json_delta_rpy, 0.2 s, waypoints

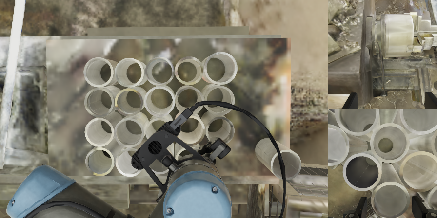R 547 -820 171, 0 0 -100, 70 -71 0, 62. L 375 343 441, 48 -1 -88, -1 -100 0, 88. Camera 699 -793 1008, -7 2 -100, -1 -100 -2

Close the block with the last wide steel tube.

{"right": {"position": {"x": -4.5, "y": -67.4, "z": 22.2}, "rotation": {"roll": 3.5, "pitch": -3.2, "yaw": -18.3}}}
